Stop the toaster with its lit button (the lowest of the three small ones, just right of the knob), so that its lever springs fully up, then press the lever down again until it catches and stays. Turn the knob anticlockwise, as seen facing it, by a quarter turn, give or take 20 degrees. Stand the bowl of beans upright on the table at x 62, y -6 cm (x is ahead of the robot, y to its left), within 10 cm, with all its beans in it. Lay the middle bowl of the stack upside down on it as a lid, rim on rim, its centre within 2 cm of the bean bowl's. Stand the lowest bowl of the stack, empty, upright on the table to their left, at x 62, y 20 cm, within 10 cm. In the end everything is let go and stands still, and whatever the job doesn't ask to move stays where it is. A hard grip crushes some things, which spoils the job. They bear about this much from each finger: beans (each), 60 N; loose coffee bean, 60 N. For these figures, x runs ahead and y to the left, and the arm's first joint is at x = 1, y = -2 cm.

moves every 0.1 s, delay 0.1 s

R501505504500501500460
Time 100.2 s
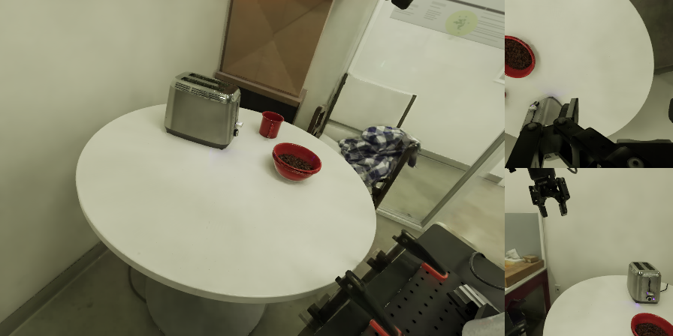C533 R536496335483597517437503422087e640426247

R502509509499502500460
R504522522498506501460
R507534535497509502460
R511549549495513503464
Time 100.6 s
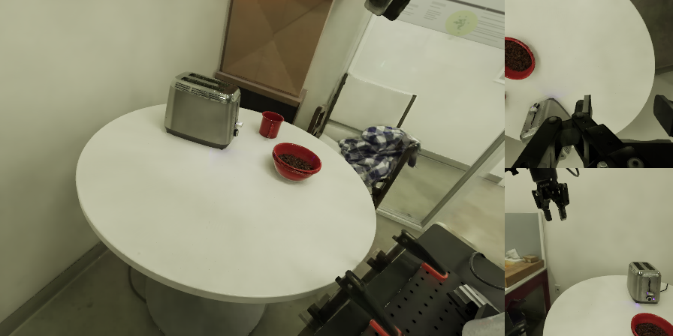C533 R537500339483597516435501424054e637424250

R513559558494516502474
R513564563493517502484
R512566565493517502494
R511567565493517502500
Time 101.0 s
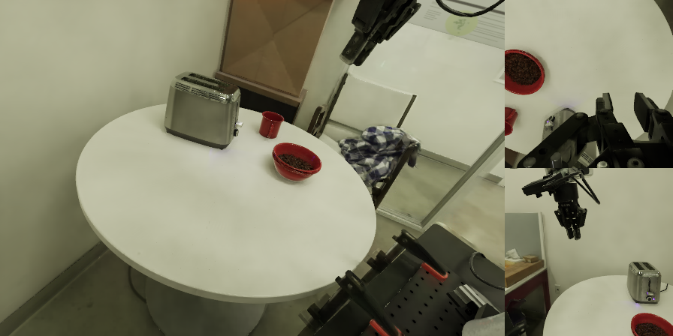C533 R541517355482597513423495436028e626417261

R510567565492517502500
R509565567492517502500
R508564569492517501500
R508565571493516501500
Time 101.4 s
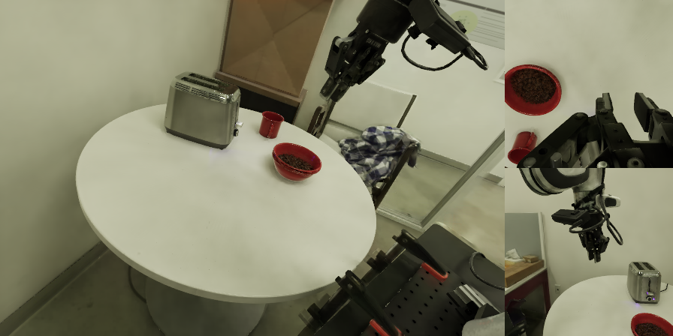C533 R545536372481598509413488452028e611413281

R508566572493516501500
R508567573493516501500
R509567573493516500500
R509568574494515500500
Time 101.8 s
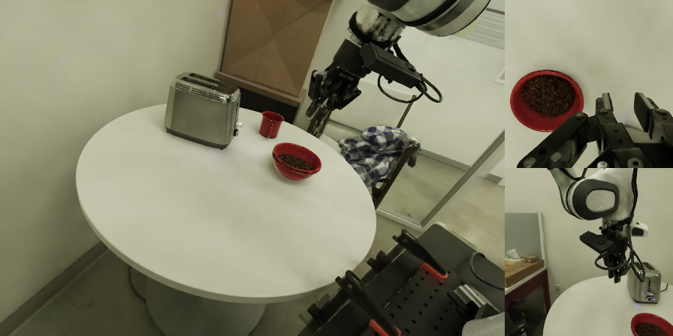C533 R549554390481598505406483469028e596418303

R509568574494515501500
R508565571494515501500
R506562567494514501500
R503552556495511501500
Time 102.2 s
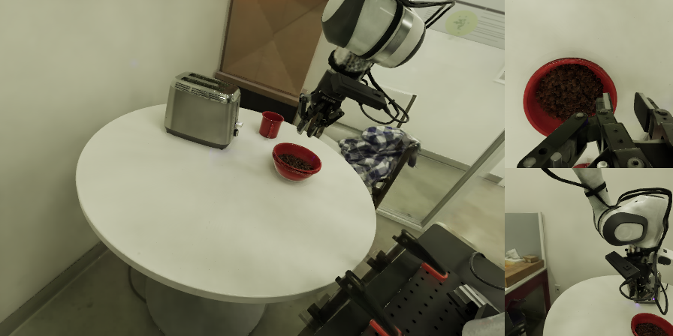C533 R553573409483598503402483486028e585430323

R499543546495510502500
R497530534495508502500
R495521526496507503500
R494510516497505503500
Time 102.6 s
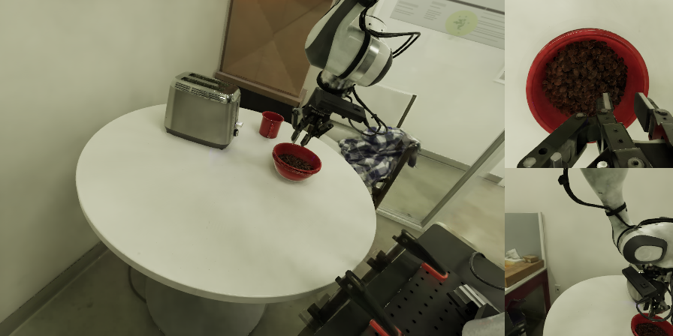C533 R555585420483599501402483494028e581441335

R494504509497503503500
R495500504498502502500
R496498502498502502500
R496497501498502502500
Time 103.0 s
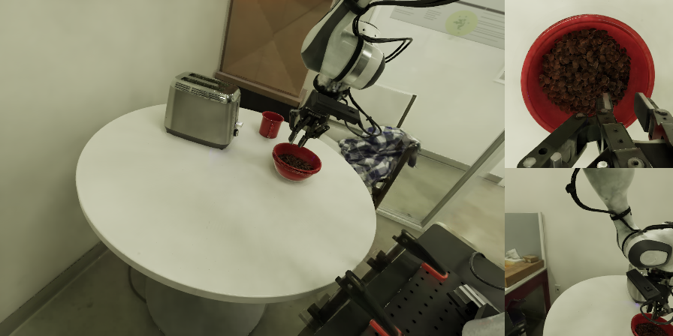C533 R554586423483598501402483495028e581444337

R497498500498502502500
R498498500
hold
hold
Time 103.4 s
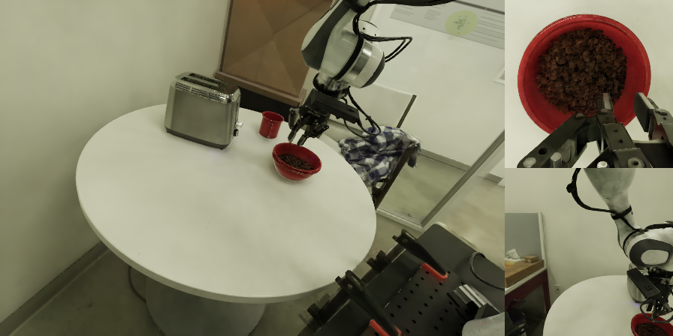C533 R554586423481598500402481497028e581444337

hold
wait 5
R503500500
R507501500
R517502500
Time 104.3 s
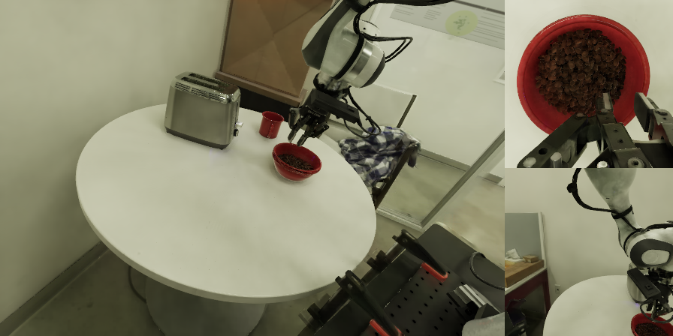C533 R554586423481598499402481498028e582444338

R527504500
R539505499
R546507497
R539506496
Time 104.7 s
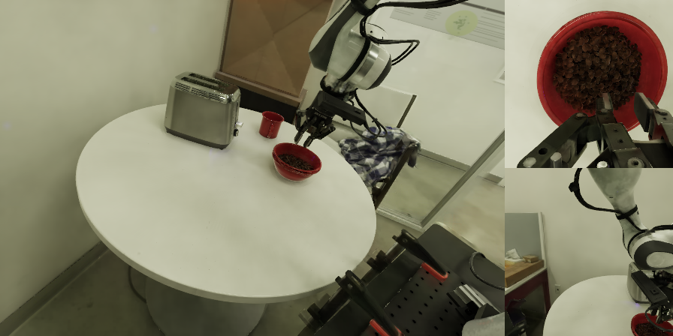C533 R561587424481598499402481499028e584444339

R539505495
R536504495501497500500
R528503495501497500500
R526505495
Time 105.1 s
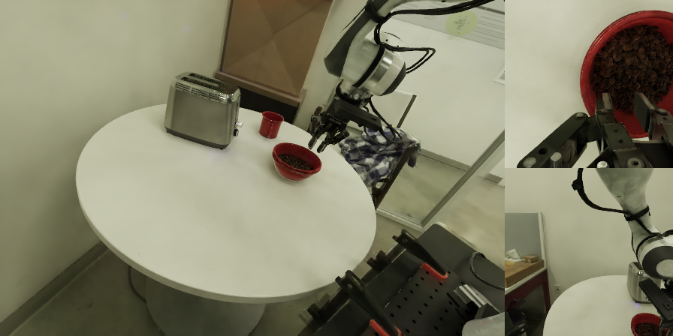C533 R574589424481598499402481500028e589444340

R523506495
R518506495
R512510495
R507513496
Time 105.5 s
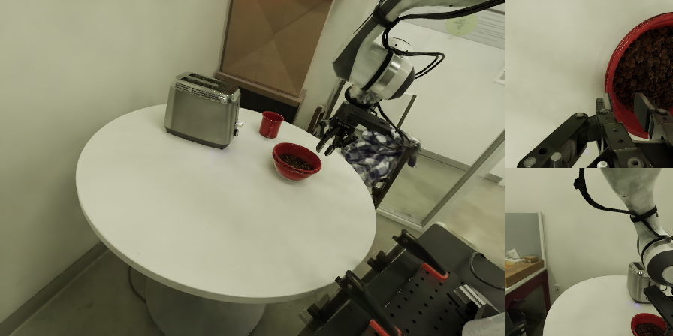C533 R580590424480598498402480500028e591444341

R504514497
R503511498502498499500
R503510501502498499500
R502510502503498499500
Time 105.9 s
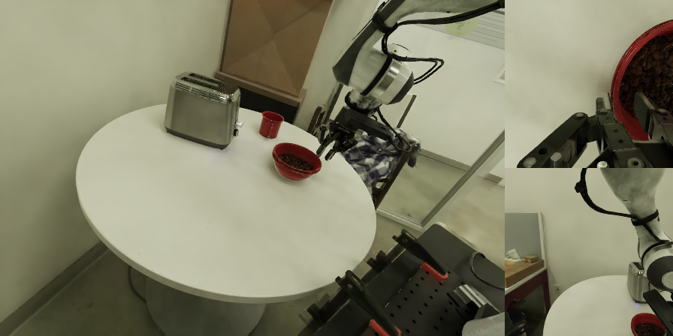C533 R580593422480598497402480500028e592446343

R502510503503498499500
R502511504503498499500
R502511504503498499500
R502509505503498500500
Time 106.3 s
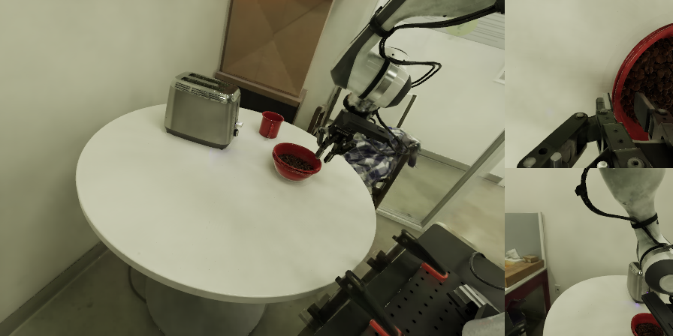C533 R580595421480598497402480500028e592447343

R502506506503497500500
R503504506503497499500
R503503506503498499500
R503502505503498499500
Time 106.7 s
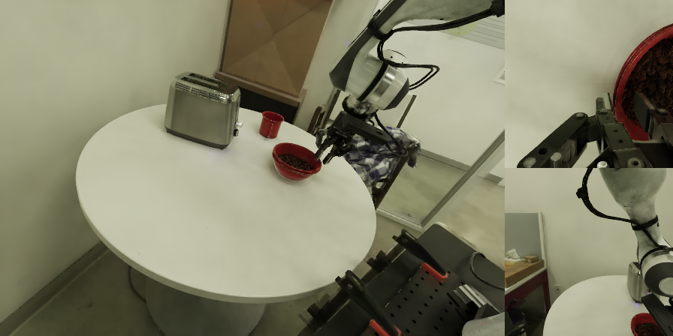C533 R579596422480598497402480499028e592447344

R503503504503498499500
R503503503502498499500
R502502502
hold
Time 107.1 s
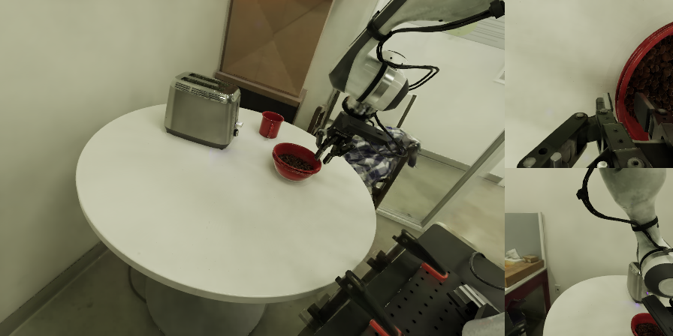C533 R580597423481598499402481497028e591448344

hold
hold
hold
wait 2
R500500499500500500472
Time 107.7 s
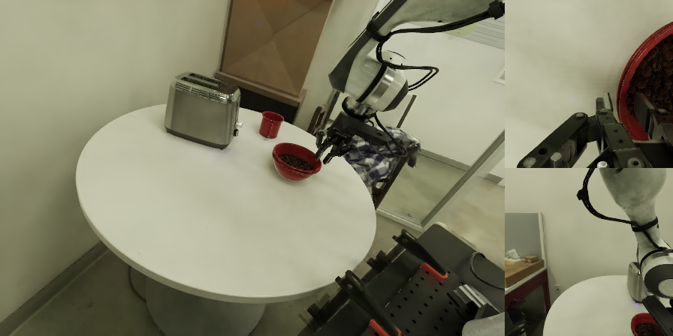C533 R580597423481598499402481497028e591448344

R500500499500500500472
R500500499500500500475
R500500499500500500485
R500500499500500500493
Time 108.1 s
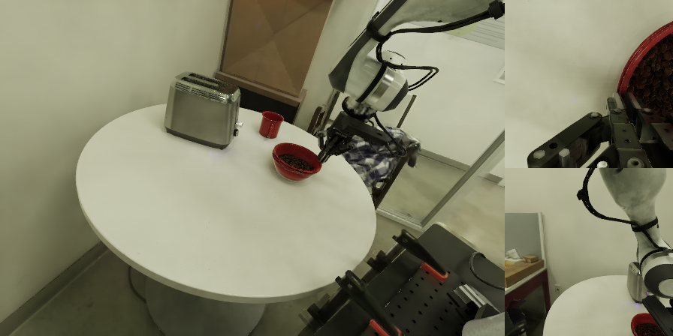C533 R580597423481598499402481497007e591448344

R500500499500500500493
R500500499500500500493
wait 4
R500495499
R500490499
R500481499
R500471499
R500469499
R501468497
R501474493
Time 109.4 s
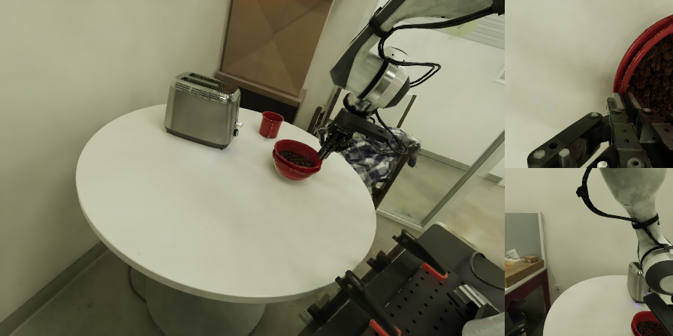C533 R580593425480598501402480497007e592446343

R501480491
R501485490
R501487490
R501488491
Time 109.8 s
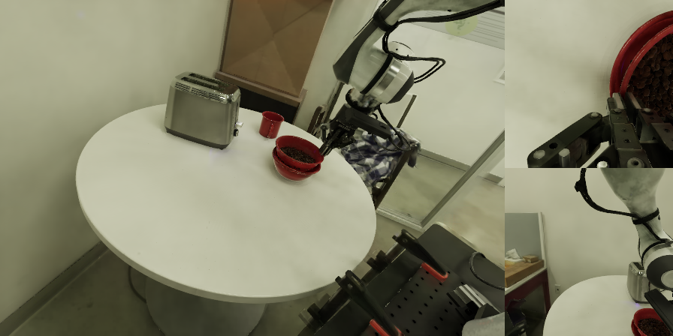C533 R580591425480598501402480497007e592445342

R500487492
R500488493
R499490495
R499495497
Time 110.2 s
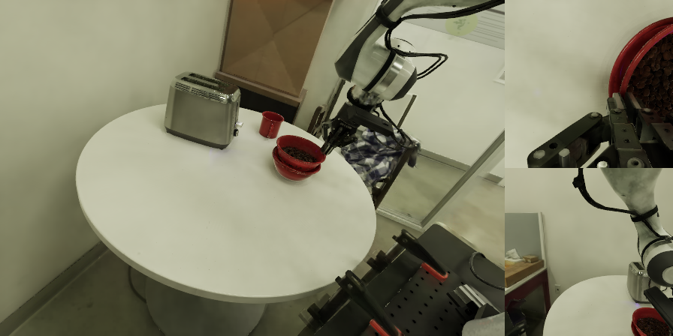C533 R580588423481598499402481496007e592443341

hold
R501502500
R501503501
R501503502
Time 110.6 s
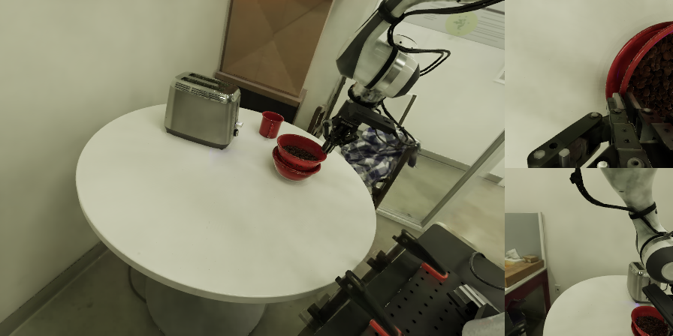C533 R580588422481598499402481497007e592442340

R500502502
R500502502
R500502502
R500502502
R500502502
R500502502
R500502502
R500502502
R500502502
R500502503
R500501503
R500501503
R500501503
R500500503
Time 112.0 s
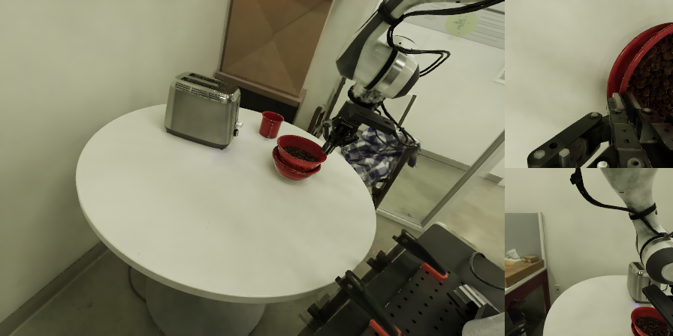C533 R580588422481598499402481497007e592442340

R500500502
hold
hold
hold
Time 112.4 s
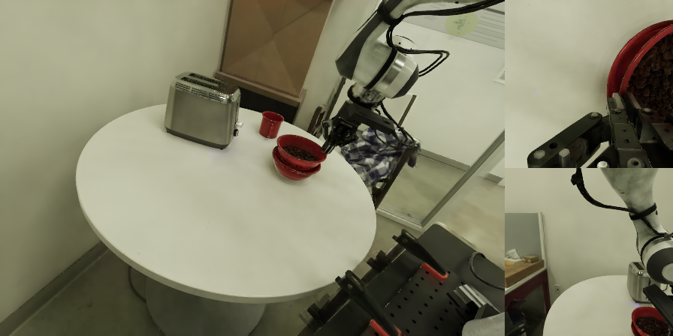C533 R580588423481598499402481497007e592442340

hold
R500496500
R500492500
R498480499
R496469496
R487465488
R477464479
R467474467
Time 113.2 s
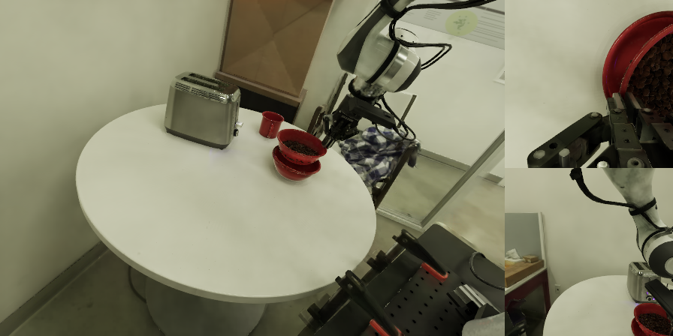C533 R578582425481598501402481496007e591440337

R461484459
R463491458
R464496459
R464499462
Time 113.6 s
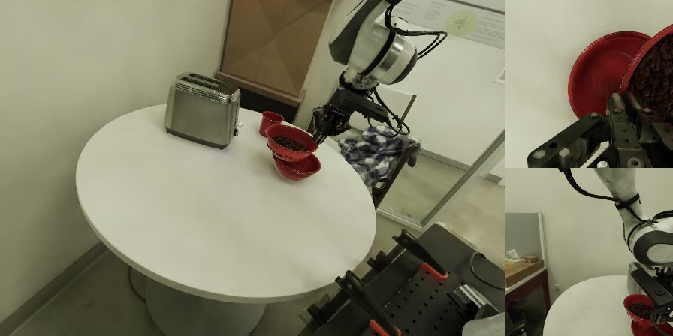C533 R566580417481598499402481496007e588436333

R463500462
R474498471
R475501471
R474505472
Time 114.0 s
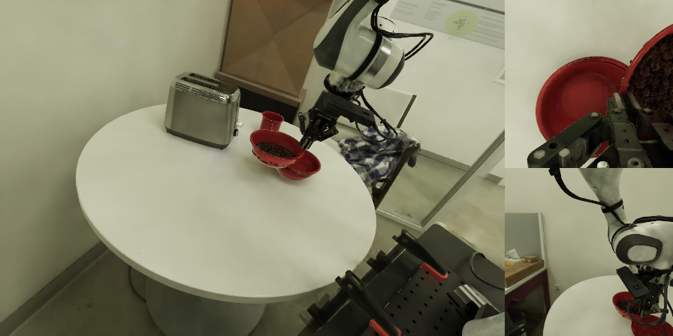C533 R556583410482598499402482495007e584436331

R469509469
R466516468
R467521469
R472523474
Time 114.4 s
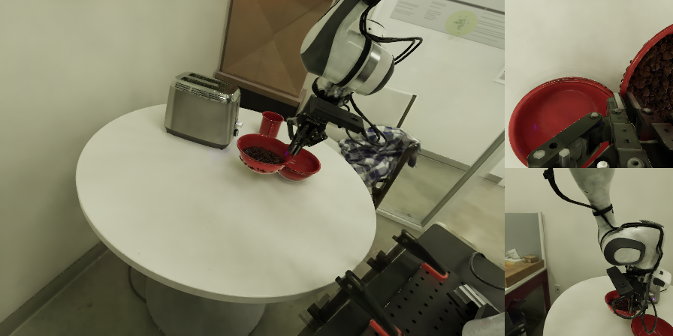C533 R546587402481598499402481495007e581437330

R479523479
R484521484
R488517487
R490513491
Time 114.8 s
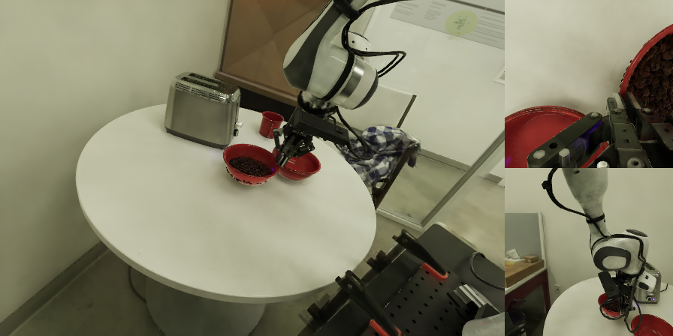C533 R540594397482598499402481495007e577440332

R491511493
R492509495
R492509496
R493509497
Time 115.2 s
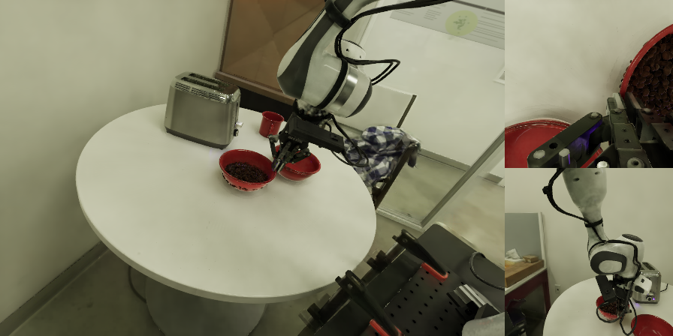C533 R539597396482598499402482495007e576442333

R494507497
R494507497
R494508497
R495506498
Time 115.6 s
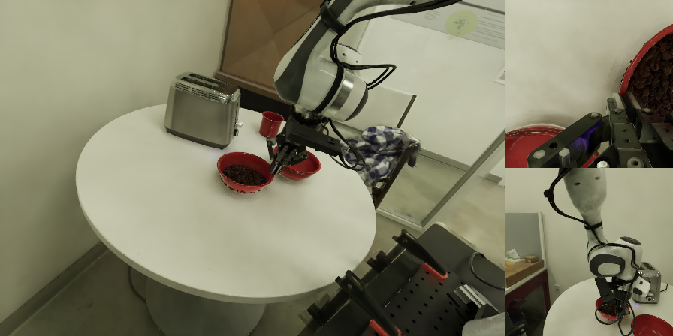C533 R538599395482598499402482496007e575444334

R496504498
R497502498
R498502498
R498502498
R498502498
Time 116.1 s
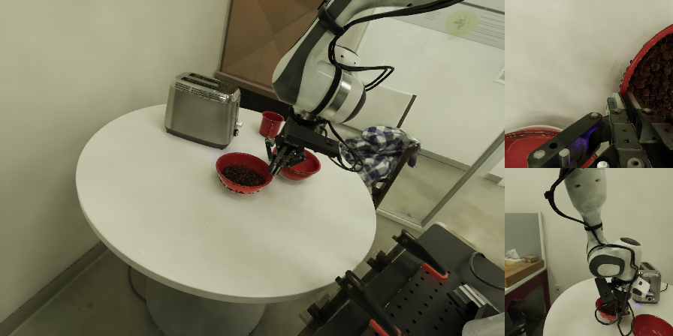C533 R538599395481598499402481496007e575444334

R498502498
R498502498
R499501498
hold
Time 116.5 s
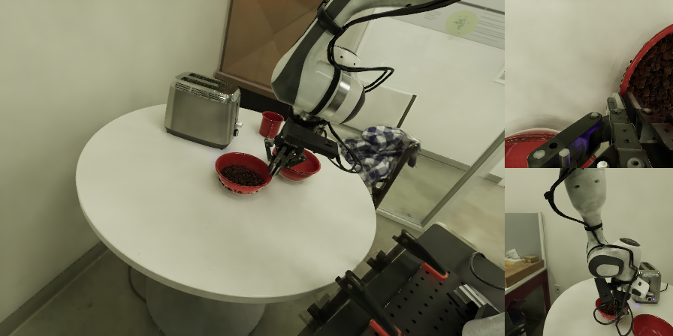C533 R537600395481598499402481498007e574444334

hold
hold
hold
hold
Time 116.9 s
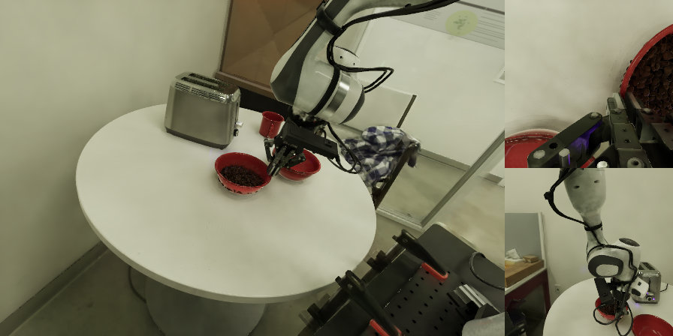C533 R537600395481598499402481497007e574444334

hold
hold
R501501500500500500521
R501501500500500500521
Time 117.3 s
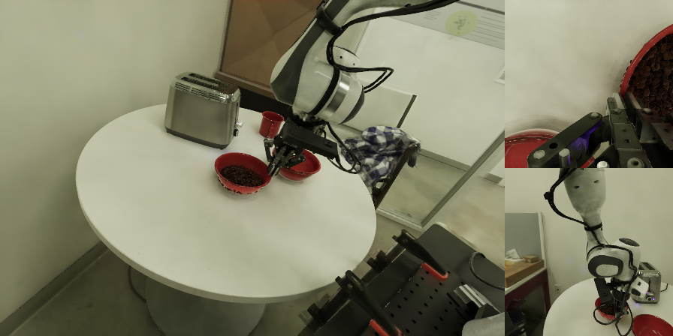C533 R537600395481598499402481497007e574444334

R501500500500500500521
R501500500500500500511
hold
hold
